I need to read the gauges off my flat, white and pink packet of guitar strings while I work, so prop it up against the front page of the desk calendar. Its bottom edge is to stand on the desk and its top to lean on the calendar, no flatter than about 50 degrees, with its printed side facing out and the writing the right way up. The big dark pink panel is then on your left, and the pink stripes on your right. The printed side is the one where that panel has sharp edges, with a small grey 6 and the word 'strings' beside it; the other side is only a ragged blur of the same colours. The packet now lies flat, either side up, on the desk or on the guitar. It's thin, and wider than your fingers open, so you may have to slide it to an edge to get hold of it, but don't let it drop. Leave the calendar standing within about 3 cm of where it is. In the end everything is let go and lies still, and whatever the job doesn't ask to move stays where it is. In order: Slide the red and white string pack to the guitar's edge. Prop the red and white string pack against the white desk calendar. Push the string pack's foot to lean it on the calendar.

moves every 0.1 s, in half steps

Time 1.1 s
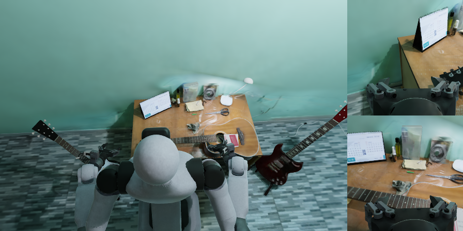C559 R563794380475557578595500531090e566753232 L401796372518559579598500478090e405746224

R522508500502516502460
R544516499502532504460
R550520499503538506460e454496481
R548520501505538506460e468490485
R544524495502536504460
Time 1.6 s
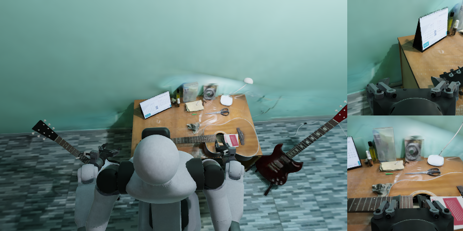C559 R574797380494554584600501506038e558753230 L401796372518559579598500478090e405746224

R544524495503538506462
R546520499503538506478e464512500
R546520501505538506493e480508502
R542520500503536506500
R542522498503536508500
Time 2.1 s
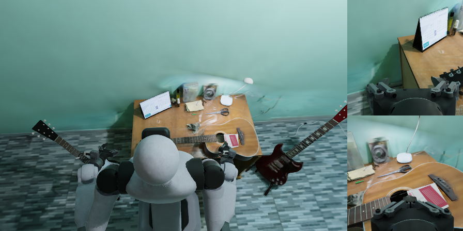C559 R587802379522553582596505472000e547757230 L401796372518559579598500478090e405746224

R544520501505536506500e474528519
R546522501505538506500e488526521
R542522502505536506500
R544520501505538506500
R546522501505538506500e490540539
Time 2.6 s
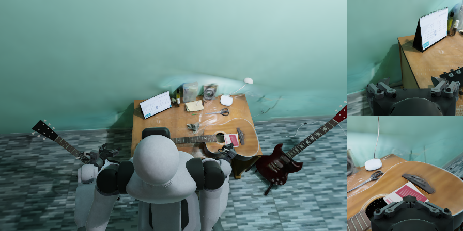C559 R602808378549551570578511438000e539767238 L401796372518559579598500478090e405746224

R545522505505536506500e508540541
R543528507502534504500
R537526510504530504500
R527524507504522504500e518526532
R519522506502516504500e532514521
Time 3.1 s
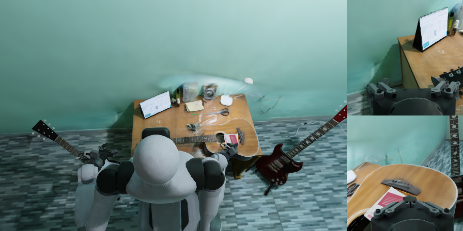C559 R612813378564551557559515421000e539775247 L401796372518559579598500478090e405746224

R515518506500512502500
R511516509500510502500
R511514505500510502500e539506512
R506512503502508502500e555498504
R505510506500504500500
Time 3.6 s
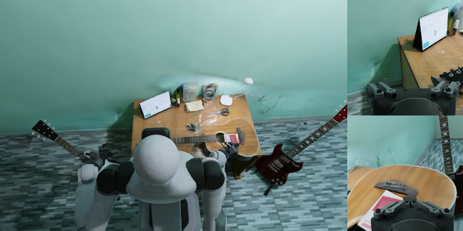C559 R616816379569551551550517415000e548778251 L401796372518559579598500478090e405746224

R504514502498506500500
R507508505500506500500e543498509
R505508506502506502500e557492504
R502506504
R498506500
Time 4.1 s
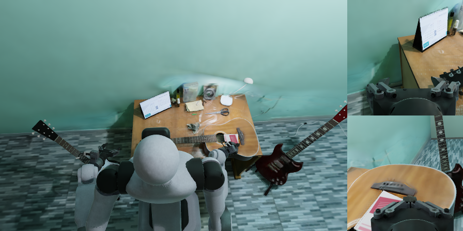C559 R617818380571551548546517413000e555777253 L401796372518559579598500478090e405746224

hold
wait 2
R503508506
R507512509
R507514513e551492511
R505508510e561486506
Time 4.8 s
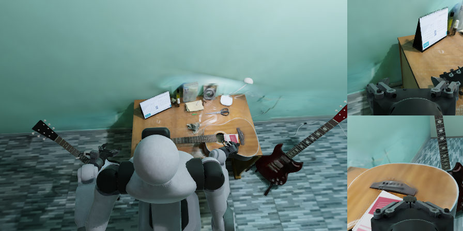C559 R618820381571551548546518413000e559777254 L401796372518559579598500478090e405746224

R503506506
R502510504
R507508505e529492507
R505504506e535490506
R502504504
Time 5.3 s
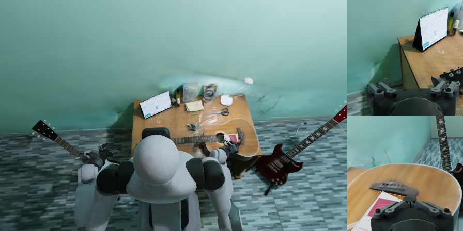C559 R620821382571551548546517413000e567775255 L401796372518559579598500478090e405746224

R498510500
R500508500
R498506502
R498506502e512496503
R498504500e512496503
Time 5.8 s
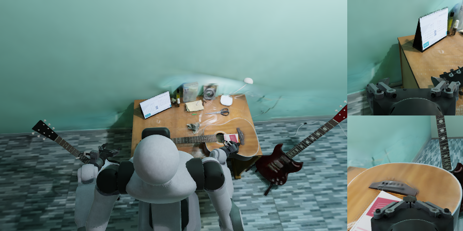C559 R620822382571551548546517413000e568775255 L401796372518559579598500478090e405746224

R498504500
R498504498
R498504498
R498504498
R498504498
R498504498
R498504498
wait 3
R500504498
R500504498
R500506498
R500506498
R500506498
R500506498e510496501
R500506498e510496501
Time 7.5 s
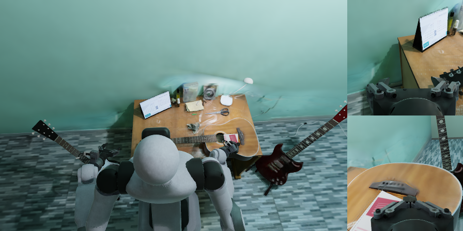C559 R620822383571551548547518413000e569774255 L401796372518559579598500478090e405746224

R498506498
R498506498
R500506498
R500506498
R498506498
R498506498
R500506498
R500506498
R498506498
R498506498
R498502496
R495500494
R490500485
R486500481
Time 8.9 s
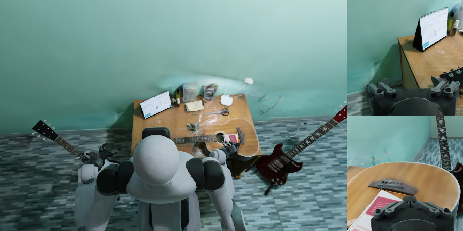C559 R619822381571551548547517413000e570773254 L401796372518559579598500478090e405746224

R491500487
R491502489
R491500487
R488500485e509488489
R491500487e511488491
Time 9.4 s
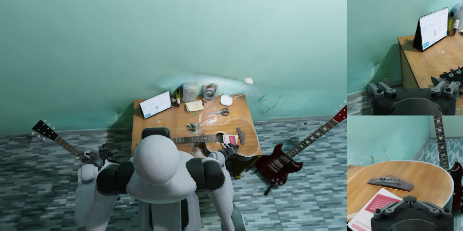C559 R617822378571551548546517413000e569771252 L401796372518559579598500478090e405746224

R491502491
R491500491
R491500489
R493500491
R497500494
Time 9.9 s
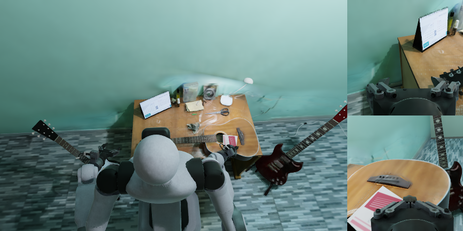C559 R615822376571551548547517413000e570770250 L401796372518559579598500478090e405746224

hold
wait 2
R501486510506502515500
R502470520511504529500
R503468530516506533500
R508470535520508532500
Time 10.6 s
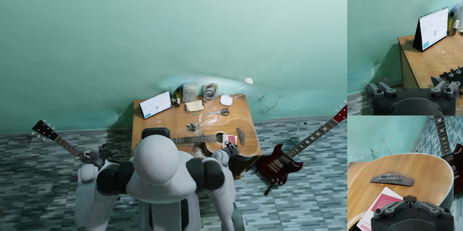C559 R613821378560563550539532413000e569770250 L401796372518559579598500478090e405746224

R506474538520508532500
R508474535519508530500
R508474535519506530500e504510516
R510476535519508530500e508508517
R514478535517508530500
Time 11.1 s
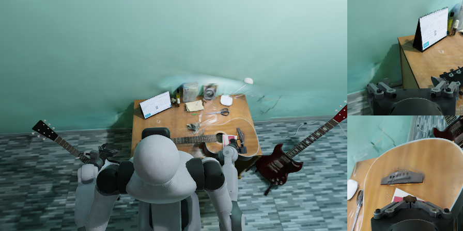C559 R611820385543571555522551417000e568773253 L401796372518559579598500478090e405746224

R512478537517506530500
R514480537517508530500
R514484535517508528500
R514486523512506517500
R516490518509506509500e513500511
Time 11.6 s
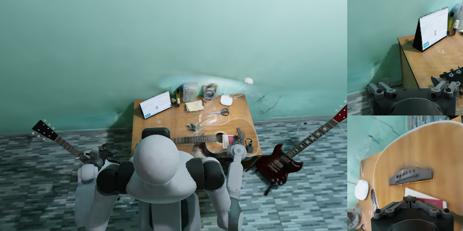C559 R611820392526574563501565424000e567777259 L401796372518559579598500478090e405746224

R510494521507504509500e517498510
R512496519505502508500
R512494517505502506500
R514490517507502505500
R512488519507502505500
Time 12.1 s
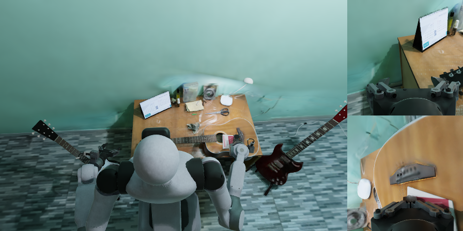C559 R610821396520574565494567426000e569777261 L401796372518559579598500478090e405746224

R514490517507504505500
R512490515504504504500
R513490511e511498505
R511488507e510496501
R509488505
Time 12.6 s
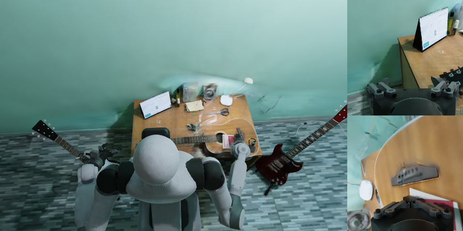C559 R611822397518573566491568427000e570778262 L401796372518559579598500478090e405746224

R507488505
R509488505
R509488505
R507490505
R506492503
R504494502
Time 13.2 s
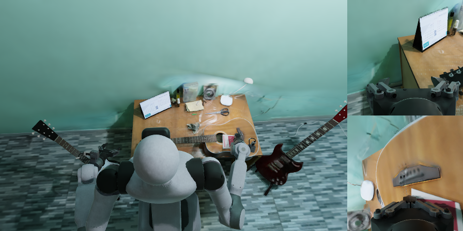C559 R612821398519573566491568427000e570778262 L401796372518559579598500478090e405746224

R504496500
R502498500
hold
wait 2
R502506502
R503512506
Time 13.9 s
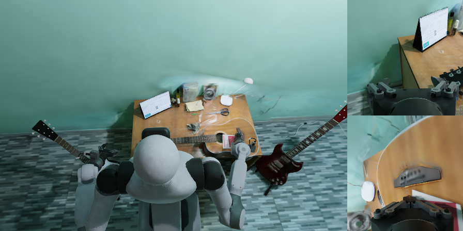C559 R613820398520572566491568428000e570778262 L401796372518559579598500478090e405746224

R502512504
R498512504
R499512506
R497508506
R496508504
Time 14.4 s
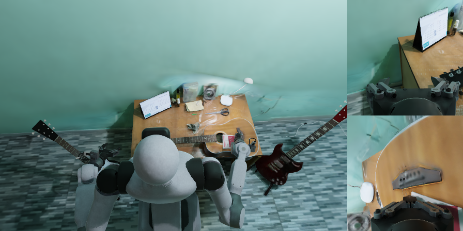C559 R613822399520572566491569428000e570778263 L401796372518559579598500478090e405746224

R496508504
R496510502
R496510500
R496508500
R496506500
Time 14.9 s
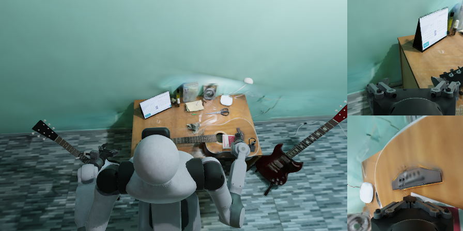C559 R613823400520572566491569428000e570778263 L401796372518559579598500478090e405746224

R496506500
R496506498
R494506499
R496504498
R496504498
R496504498
R496504498
R496504498
R498504498
R498504498
R498504498
R498504498
R498504498
R498504498
R498504498
R498504498
R498506498
R498506498
R498506498
R500506498
R500506498
R500506498
R500506498
R500506498
R500506498
R500506498
R500506496
R500506496
R500506496
R500506496
R500506496
R500506496
R497502494
R497498492
R492500483
R489500475
R486500465
